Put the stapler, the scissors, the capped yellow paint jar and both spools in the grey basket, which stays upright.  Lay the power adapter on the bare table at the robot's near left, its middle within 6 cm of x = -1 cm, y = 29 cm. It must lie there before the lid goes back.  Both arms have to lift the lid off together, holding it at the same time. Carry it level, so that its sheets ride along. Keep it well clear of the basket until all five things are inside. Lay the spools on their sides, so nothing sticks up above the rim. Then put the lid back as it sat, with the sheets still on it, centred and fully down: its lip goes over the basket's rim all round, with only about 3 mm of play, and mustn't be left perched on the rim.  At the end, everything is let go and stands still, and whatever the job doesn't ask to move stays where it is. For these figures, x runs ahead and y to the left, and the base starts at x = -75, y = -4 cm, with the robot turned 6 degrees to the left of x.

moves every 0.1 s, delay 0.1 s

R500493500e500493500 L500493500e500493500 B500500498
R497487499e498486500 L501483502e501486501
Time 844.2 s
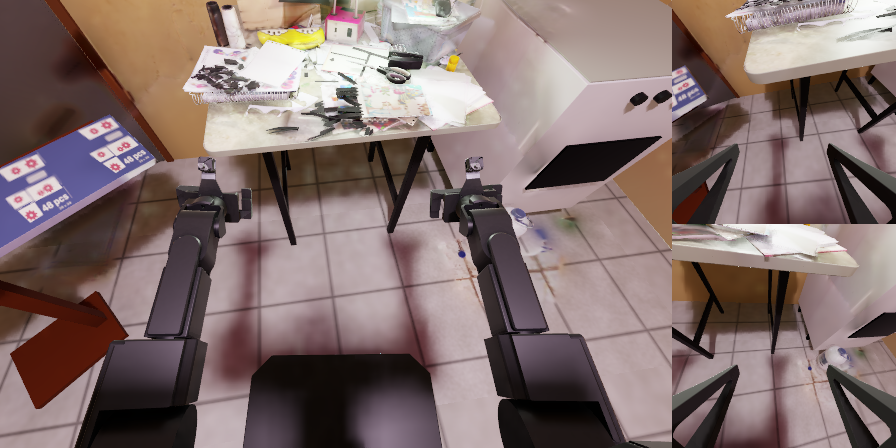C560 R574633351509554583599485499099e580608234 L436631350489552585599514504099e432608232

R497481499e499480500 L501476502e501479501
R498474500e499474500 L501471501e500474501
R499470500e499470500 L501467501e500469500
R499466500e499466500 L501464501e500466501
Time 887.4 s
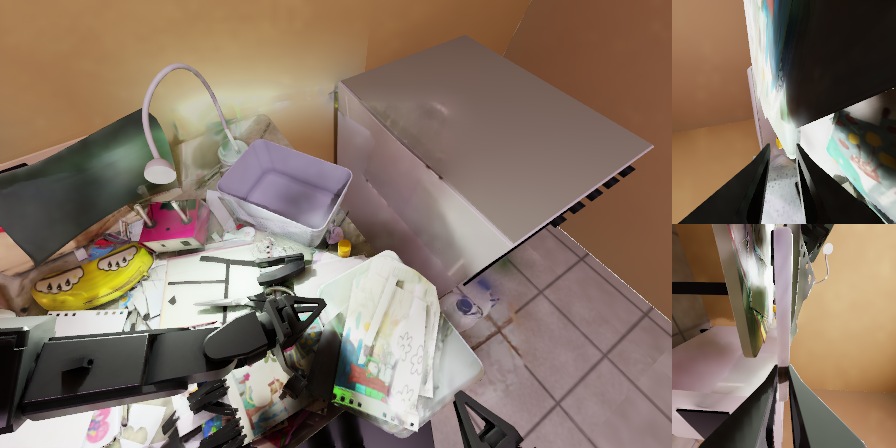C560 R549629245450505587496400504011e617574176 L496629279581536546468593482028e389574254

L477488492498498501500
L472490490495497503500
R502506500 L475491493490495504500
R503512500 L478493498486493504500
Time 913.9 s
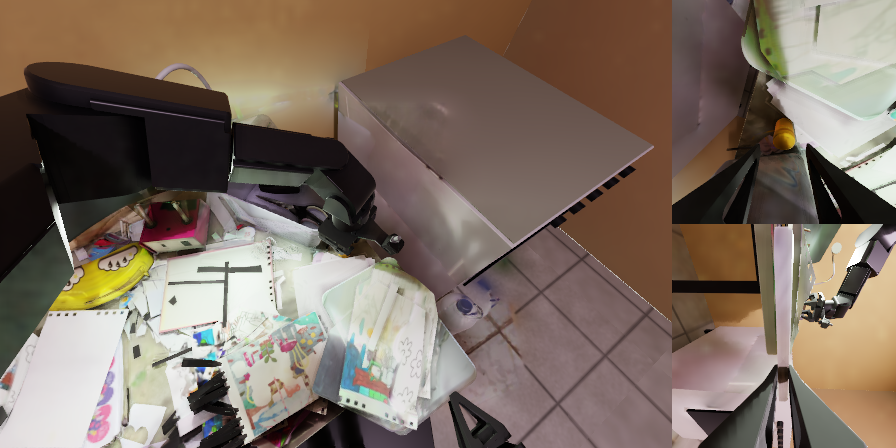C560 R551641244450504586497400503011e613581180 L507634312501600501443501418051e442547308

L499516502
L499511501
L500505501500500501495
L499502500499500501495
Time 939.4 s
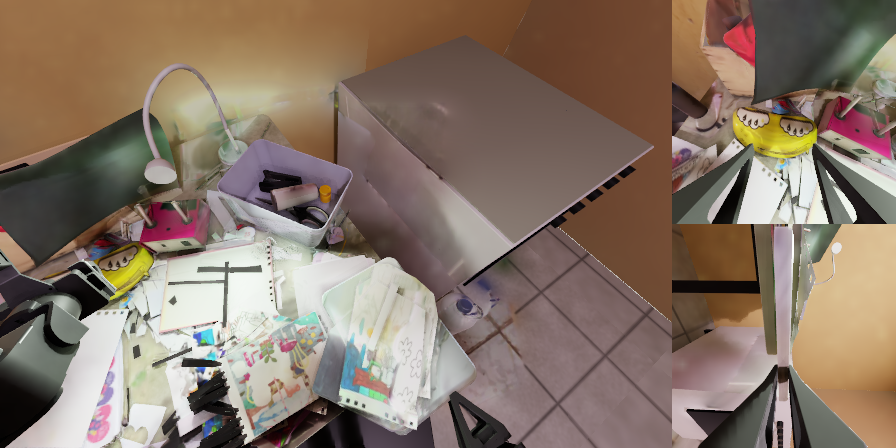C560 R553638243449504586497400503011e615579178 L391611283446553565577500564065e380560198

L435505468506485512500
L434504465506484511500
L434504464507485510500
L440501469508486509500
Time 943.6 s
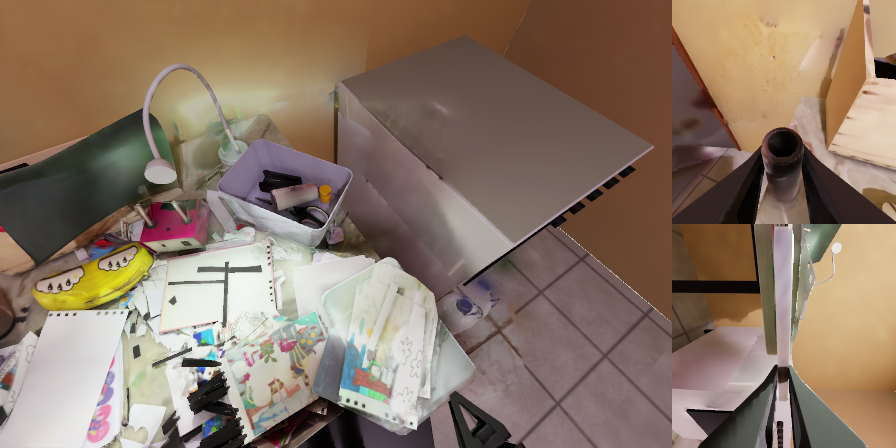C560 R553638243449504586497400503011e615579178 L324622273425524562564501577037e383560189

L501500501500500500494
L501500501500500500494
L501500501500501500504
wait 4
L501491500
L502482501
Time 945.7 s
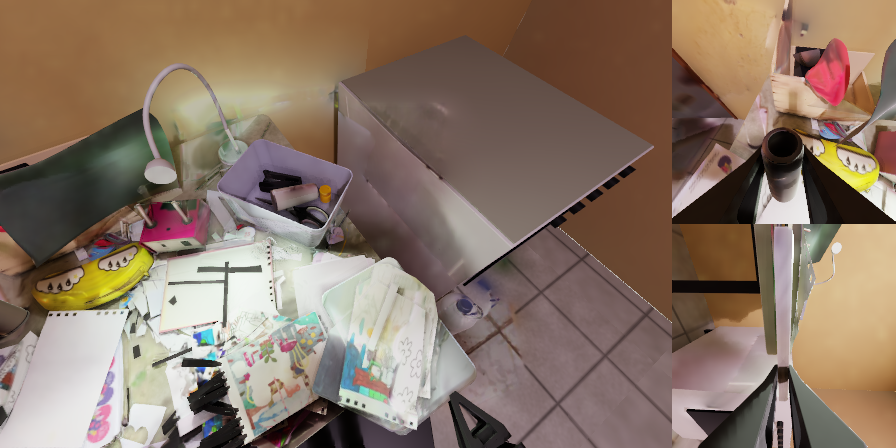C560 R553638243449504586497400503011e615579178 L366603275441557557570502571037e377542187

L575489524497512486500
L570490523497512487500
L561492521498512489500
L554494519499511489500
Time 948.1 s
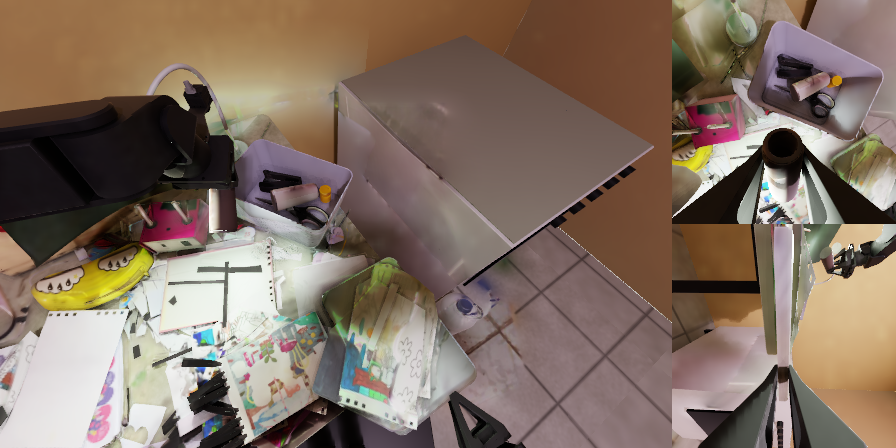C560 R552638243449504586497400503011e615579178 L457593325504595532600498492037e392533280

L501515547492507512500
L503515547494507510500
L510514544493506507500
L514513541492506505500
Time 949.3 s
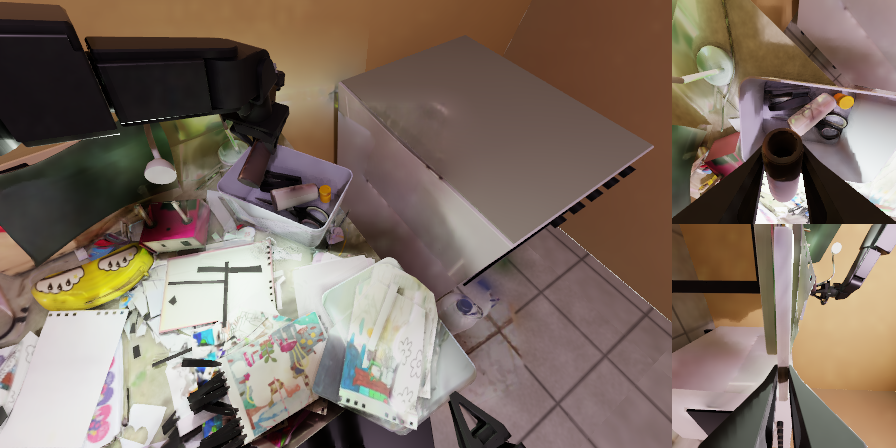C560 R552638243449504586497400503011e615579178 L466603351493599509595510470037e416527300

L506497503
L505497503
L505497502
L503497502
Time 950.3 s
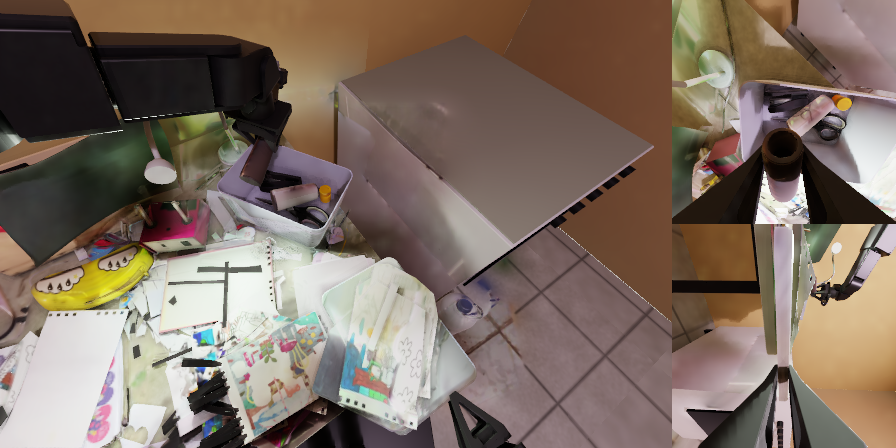C560 R552638243449504586497400503011e615579178 L468603352493599509594509467037e417527301

L494532504495507503500
L493548501493509503500
L491559497495504503500
L491563493496501503500
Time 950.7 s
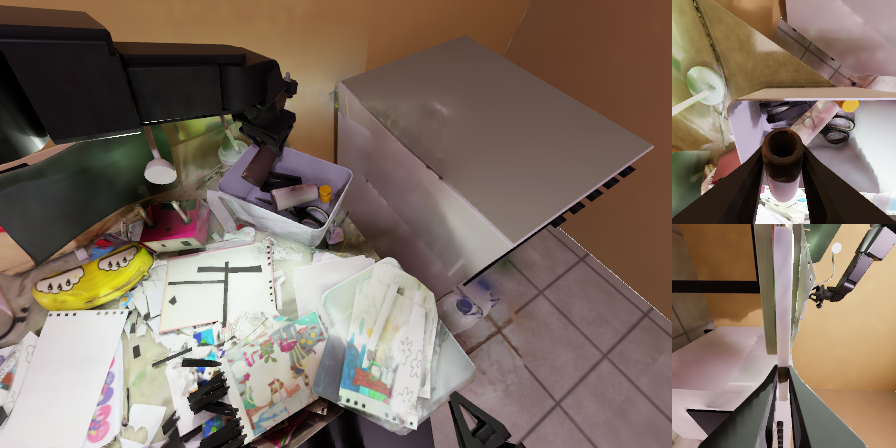C560 R552638243449504586497400503011e615579178 L467615355494600507589509455037e422531302

L494552492496500502500
L497542493497499501500
L497529495
L496523493
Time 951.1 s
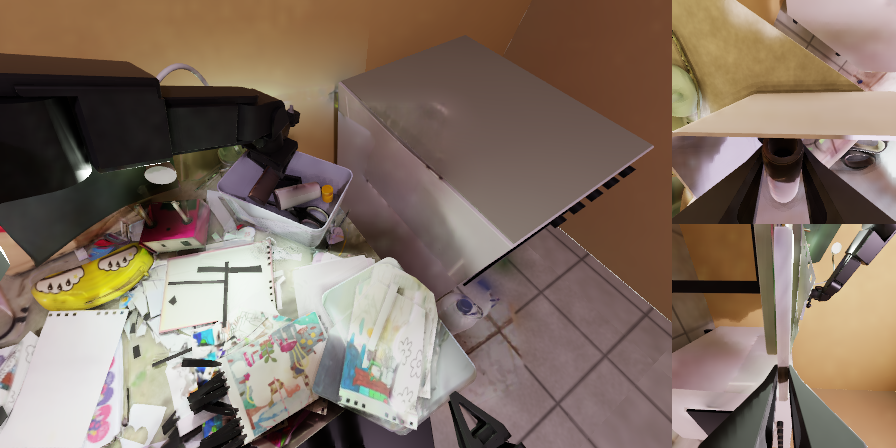C560 R552638243449504586497400503011e615579178 L466629355493600505589508455037e426539303

L497516492498500501523
L499512492498500501523
L499511492498501501515
L499511491
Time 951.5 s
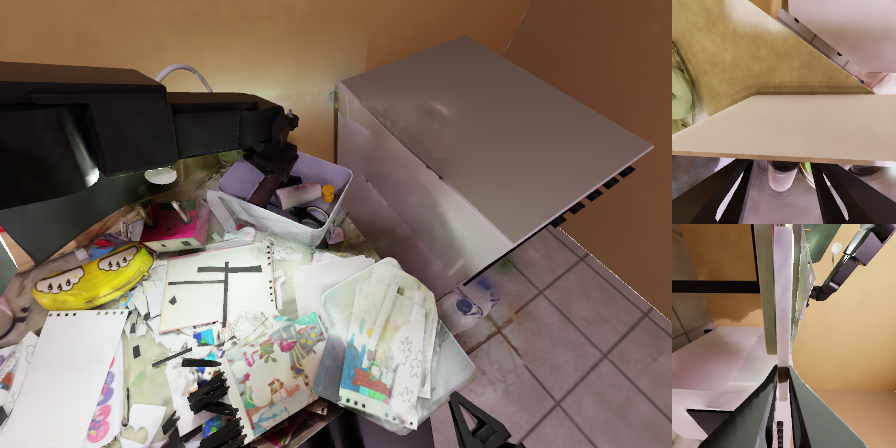C560 R552638243449504586497400503011e615579178 L466630355493600505589509456058e427540303

L499511491
L499511491
L499509493
L500505496
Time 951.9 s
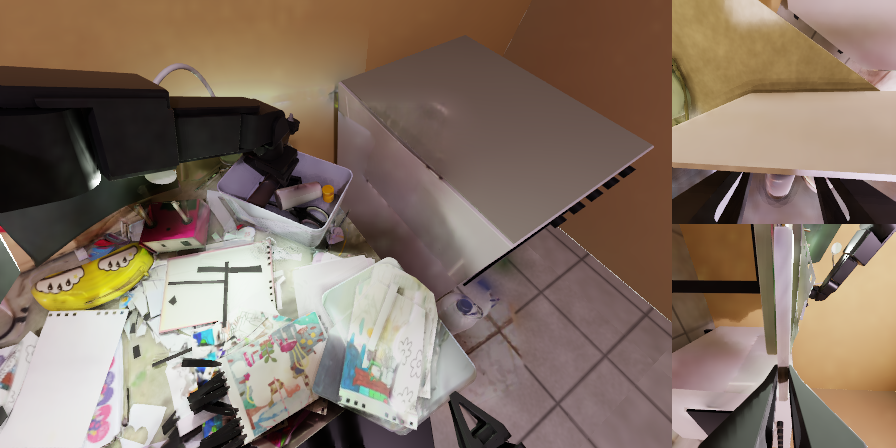C560 R552638243449504586497400503011e615579178 L466633354492600503589509455059e427541303

hold
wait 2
L500492499
L500483499
L501464500502500499500
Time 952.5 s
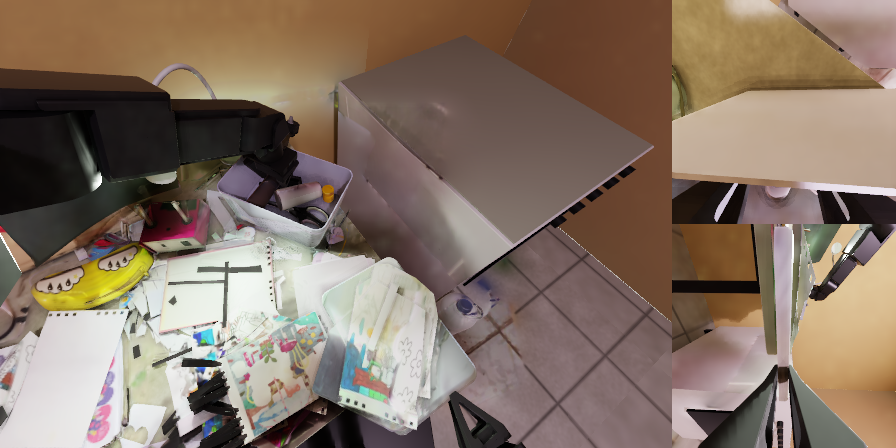C560 R552638243449504586497400503011e615579178 L465633353491600503589509455059e426541302

L502447501504501497500
R499495500 L502447501510501493500
R499489501 L502457497515501489500
R497474503 L504475483516502487500
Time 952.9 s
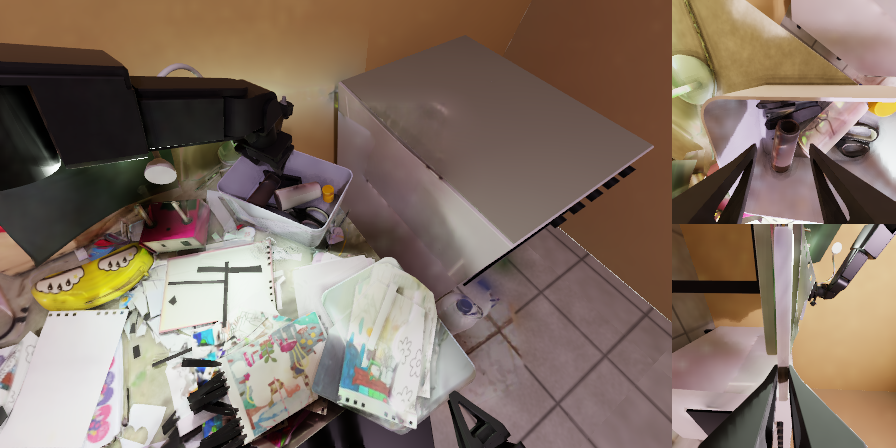C560 R552638243450505586497400504011e615578178 L465619353495599511590510458059e418535300

R498461502 L504482478518501487500
R497450505503500503490 L505489469518502486500
R496447508504500503490 L506491463518502485500
R494446508504500503490 L504485459518501486500
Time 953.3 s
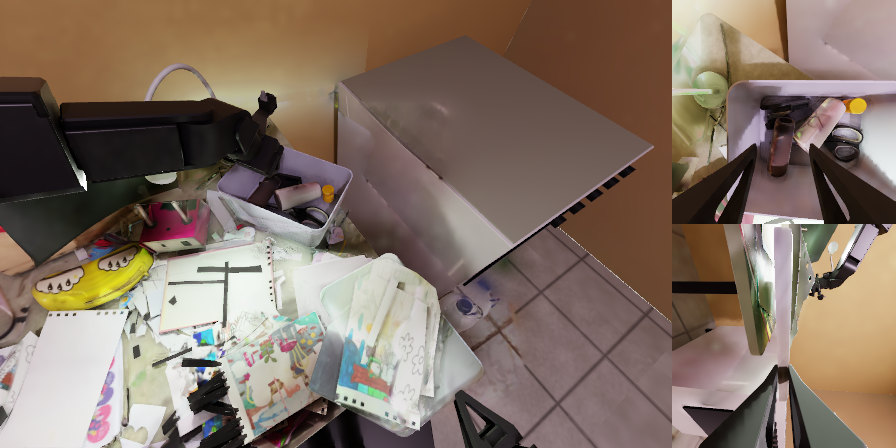C560 R551627244450508586496400506011e620571175 L464614348510591540592507461059e403537290

R495446507504499503490 L504480457518500487500
R493448512504498503490 L502479449517500487500
R492450516504498502490 L497482443516500488500
R489457525504496503490 L484490437511500492500
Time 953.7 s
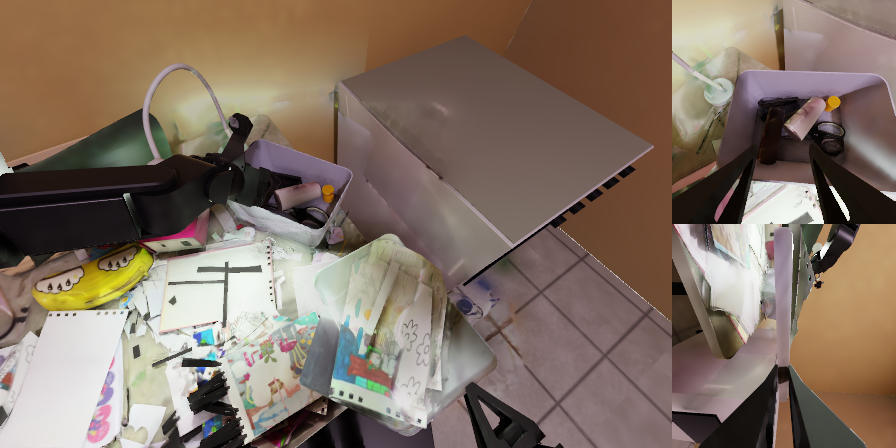C560 R548614249449506586496400505011e623566176 L462611335522572566594504465059e389546277

R487465531504495503490 L476497435507500494500
R484477542504492502490 L467503438504500496500
R481482551504491503490 L462510438501500499500
R479485553505490503490 L461509444501499500500
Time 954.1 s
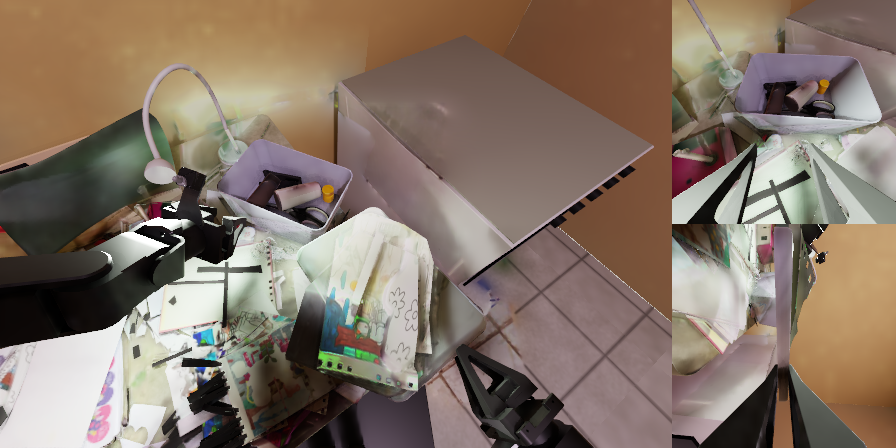C560 R543607262442507581496400505011e626569184 L451612312526561575594502466059e378547258

R479487552504490503490 L464507448501499498500
R479489552504490502490 L473503458503500497500
R479491552504490502490 L477501466503499498500
R478495553502491502490 L488499478503499498500
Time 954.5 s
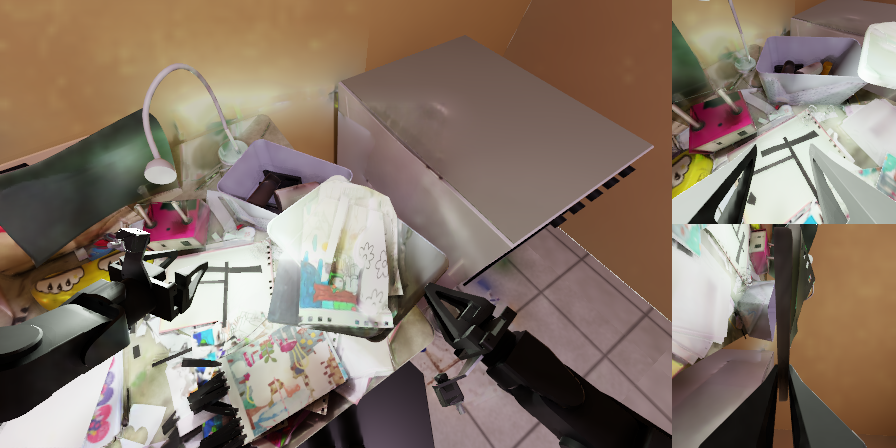C560 R533604285428504570497400502011e625581205 L438615293527555579594501466059e370540244

R479498554502492501490 L492499486501499499500
R478497556502491501490 L496498493
R478498557501491501490 L496498497
R477498559502491501490 L497497498
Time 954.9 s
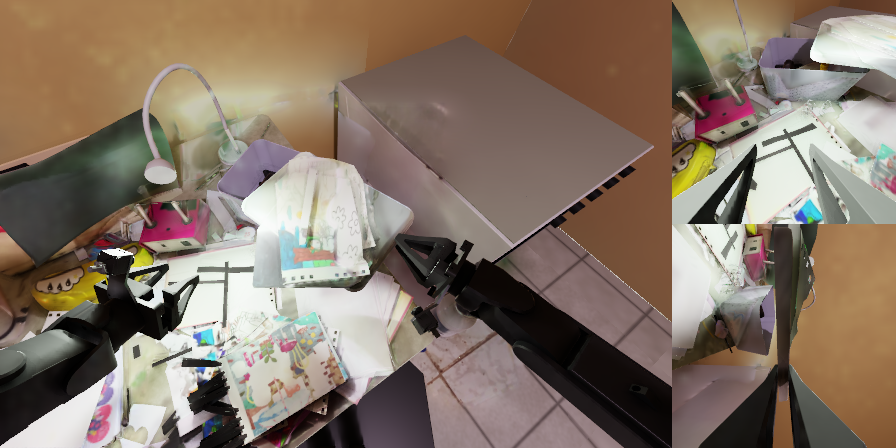C560 R527601301420504560497400502011e621587221 L438612288528553580594501467059e371536239

R477499559502491501490 L498497498
R477502558501492501490 L498497498
R478503558500492501490 L497498498
R482508547498494501490 L499497499
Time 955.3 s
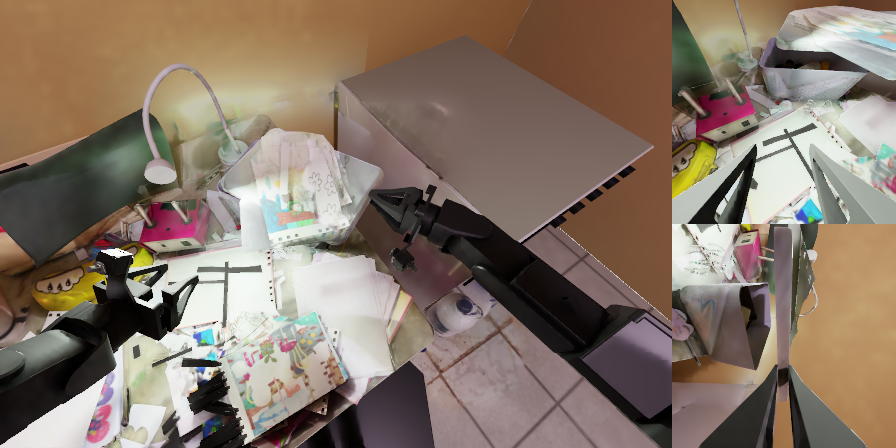C560 R517601323412502547498400500011e612592243 L437612288527553580594501467059e371536239

R486512539497496501490 L500498499
R492520522496497501490 L502498499
R495523515496500502490 L501498499
R498518507496500502490
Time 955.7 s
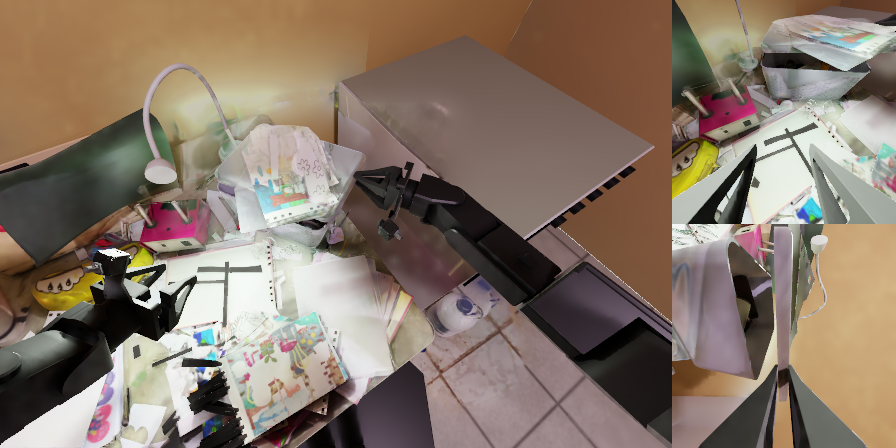C560 R512607335409503541499400504011e603593255 L437612287527553580594501467059e371535239

R498512504497500501490
R498502503
R498499502
R498498502
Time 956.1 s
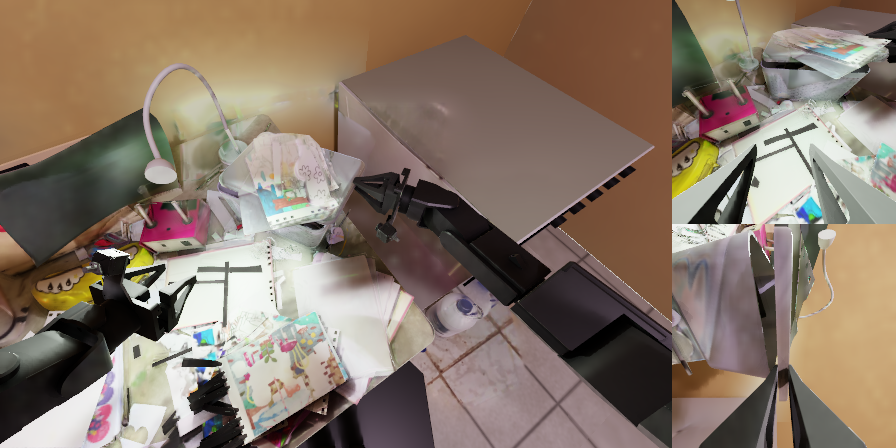C560 R512611336409504541499400507011e601594256 L437612287527553580594501467059e371535239

R498498502
R498498502
R498498502
R498498501
R498498501
R498498500
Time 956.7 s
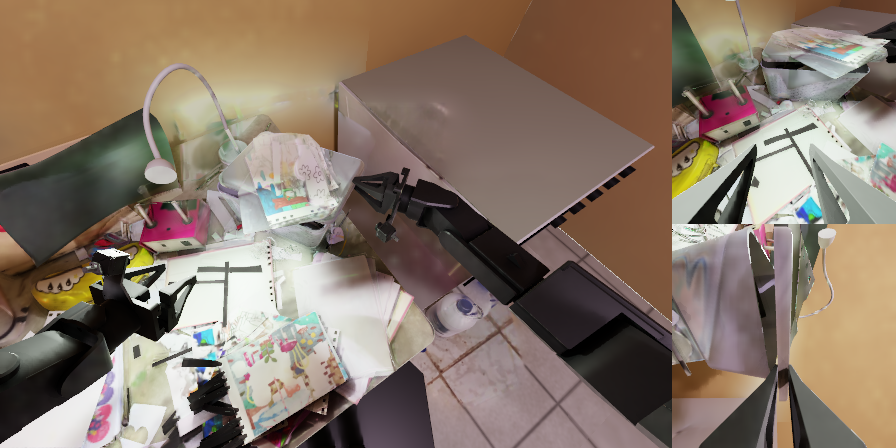C560 R512611336409504541499400507011e601594256 L437612287527553580594501467059e371535239

R499498500
R500498500
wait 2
R499502499501500502490
R499506499501500504490
R499512498500501504490
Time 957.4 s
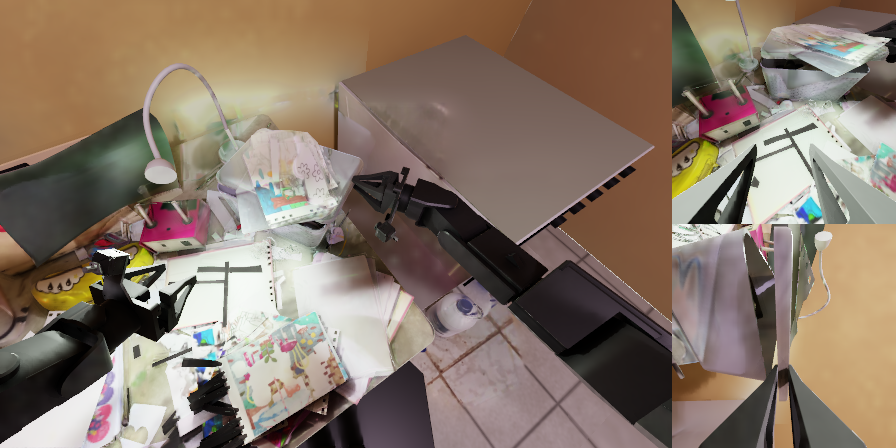C560 R511610336408499540503400505011e600594256 L437612287527553580594501467059e371535239

R500514497500501503490
R501513496499501502490
R501515496498501502490
R501513495499501503490
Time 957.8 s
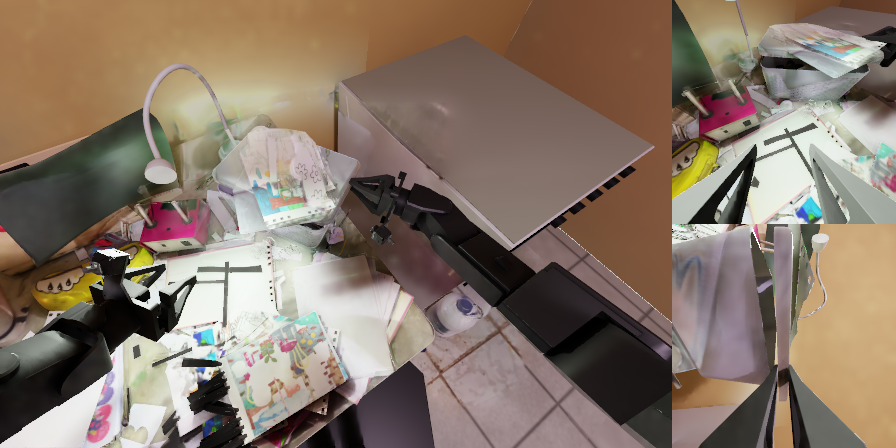C560 R510613336409494540507400503011e597596256 L437612287527553580594501467059e371535239

R501512497499501503490
R502509497
R503507499
R503505498
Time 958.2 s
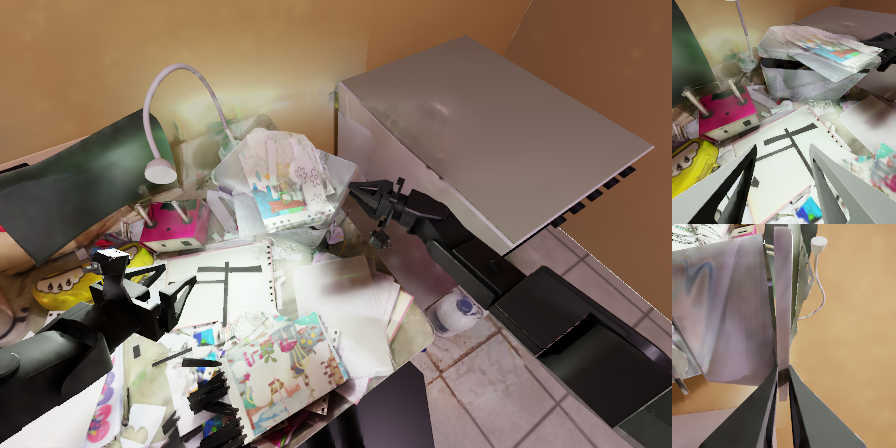C560 R510614336409492540510401502011e595597255 L437612287527553580594501467059e371535239

R502505498
R502504498
R502503498
R501502499
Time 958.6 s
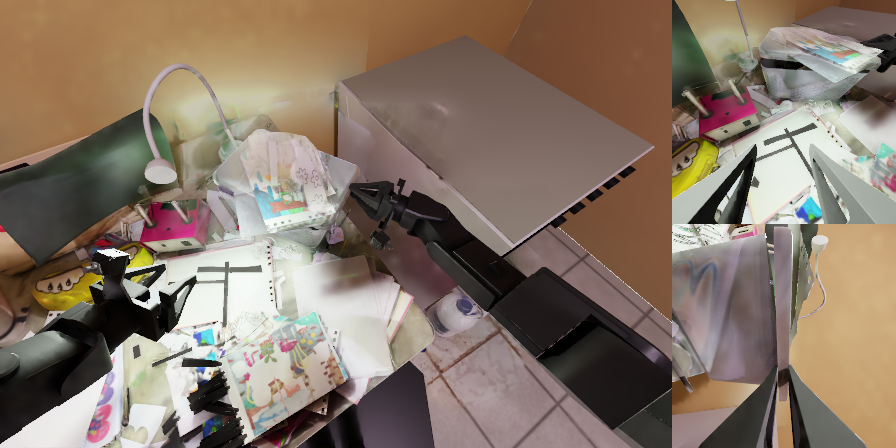C560 R510615335409492541510401503011e595597255 L437612287527553580594501467059e371535239

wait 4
R498500500
R496501500500500499490
R494501501
R492501500500500499490
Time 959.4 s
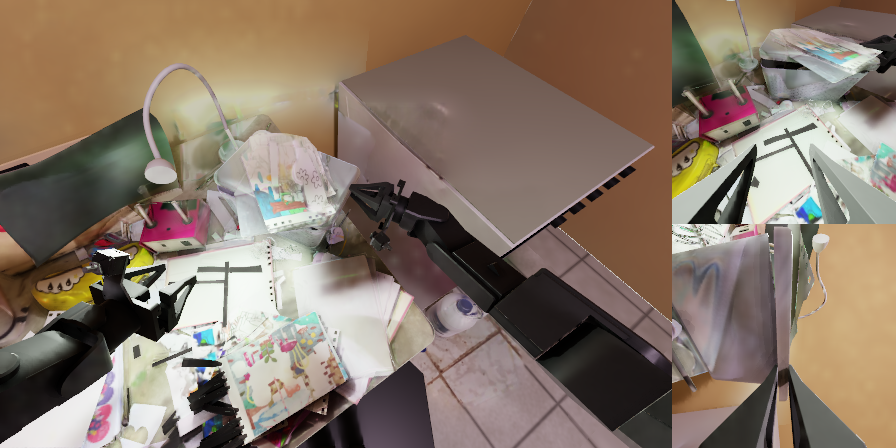C560 R510616335409492541510401504011e595597255 L437612287527553580594501467059e371535239

R493501499499500498490
R495500498499499496490
R496499497500499496490
R497499495500499496490
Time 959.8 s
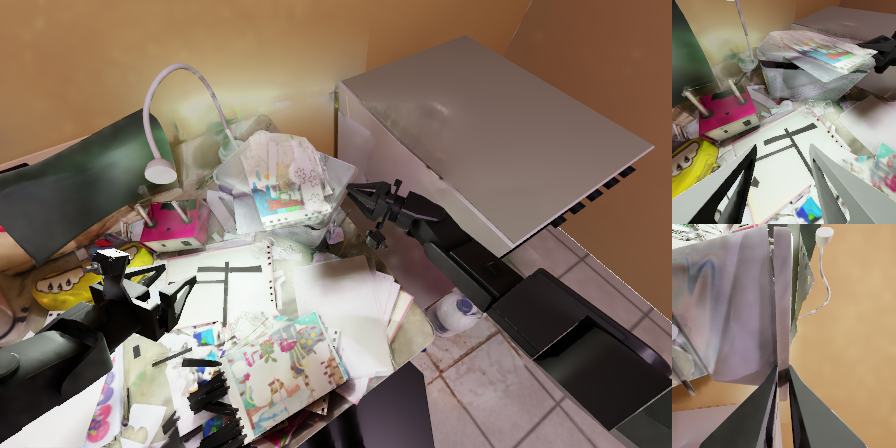C560 R508616336410495543508401506011e595597255 L437612287527553580594501467059e371535239

R497499494500498497490
R497499492501498498490
R497500492
R496500491
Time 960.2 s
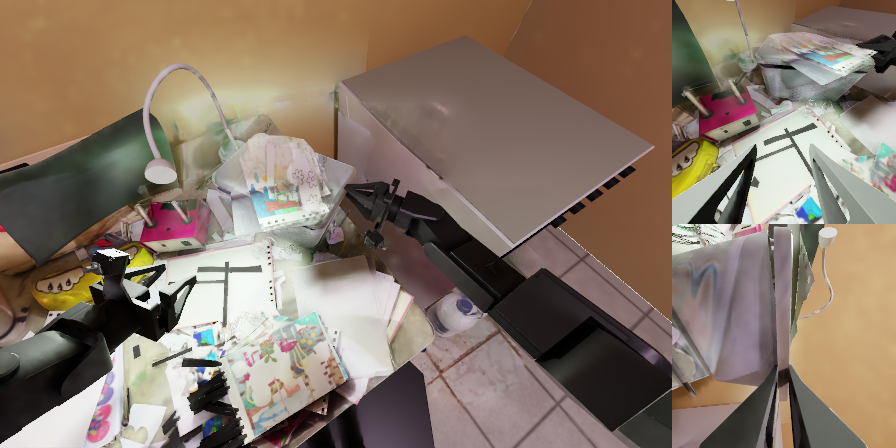C560 R508616335410497543507400506011e595597255 L437612287527553580594501467059e371535239

R497501493501498498490
R498501494501498498490
R498501495
R498501495
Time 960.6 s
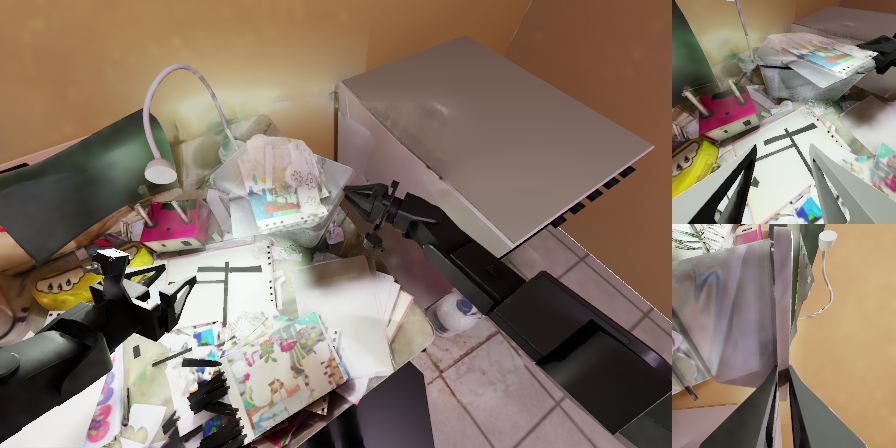C560 R507616334410497543507400506011e595598254 L437612287527553580594501467059e371535239

R498501495
R497501495501498498490
R498501498502499498490
R499502500503499498490
R499503502503500499490
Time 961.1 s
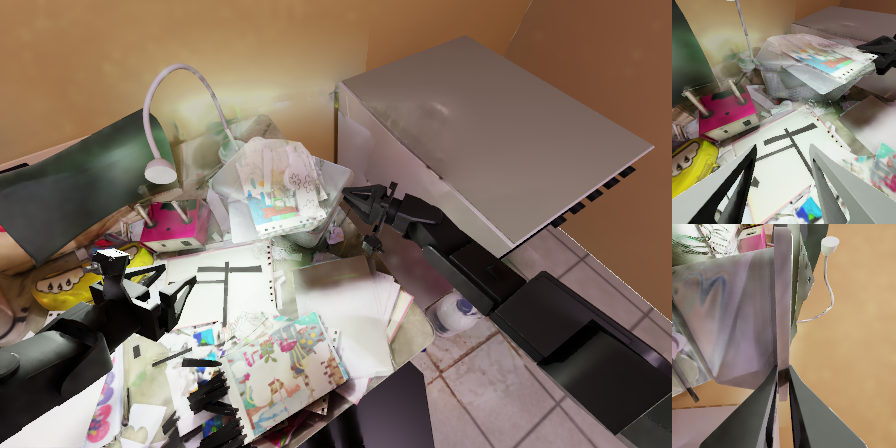C560 R506616333409497542504400503011e595597254 L437612287527553580594501467059e371535239

R499503504503500498490
R500504505502500498490
R500504505502501498490
R499504504
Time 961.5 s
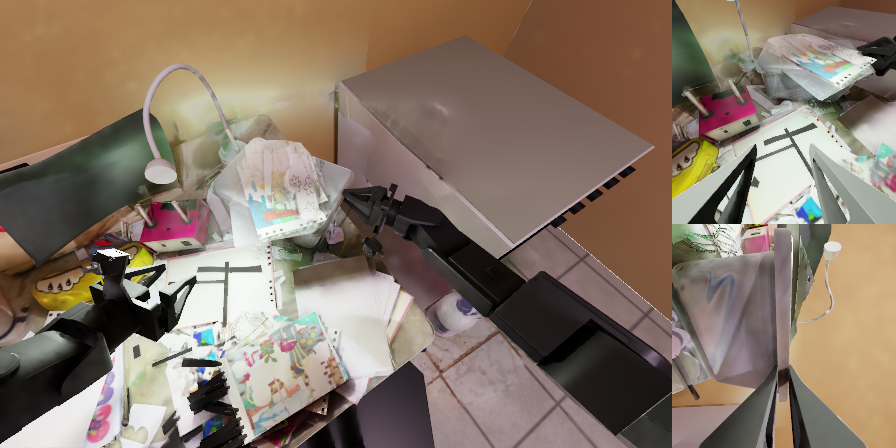C560 R507617333409497541503400499011e595597254 L437612287527553580594501467059e371535239

R499503504
R499503504
R499503504
R499503504
